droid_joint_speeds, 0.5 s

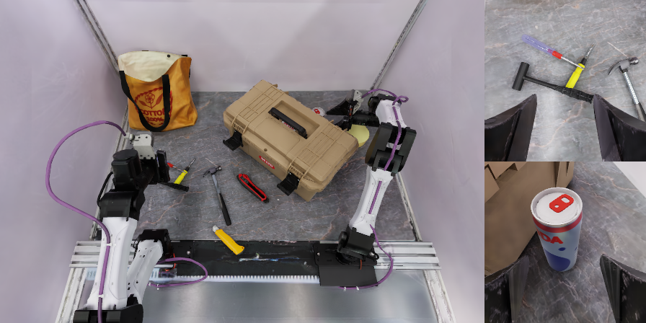R joints -19 145 122 -77 -79 -99, 496 -298 100, 29 94 -16, 96 -29 0, 82. L joints 2 36 45 -41 1 1, 229 309 213, 84 1 -55, 1 -100 0, 61. Camera -166 9 954, 49 3 -87, 1 -100 -3

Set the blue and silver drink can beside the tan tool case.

[0.11, -0.24, -0.53, 0.91, 0.00, 0.65, 0.00, 0.00, 0.00, 0.00, 0.00, 0.00, 0.00, 0.27]
